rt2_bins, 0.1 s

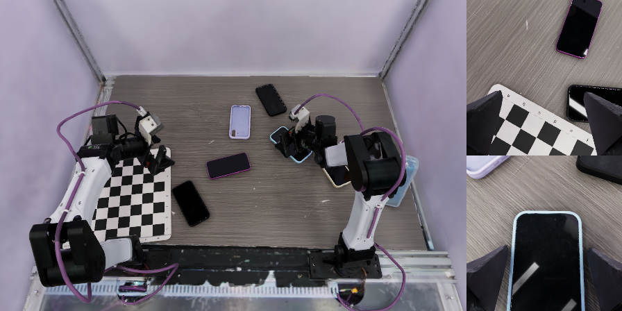R 433 -168 22, 66 61 -44, 68 -73 -1, 89. L 299 223 165, 50 -71 -51, -82 -58 0, 89. Camera -175 -8 956, 50 3 -87, 1 -100 -2

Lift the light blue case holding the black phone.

0 128 128 128 128 128 128 12 128 128 128 128 128 128 0
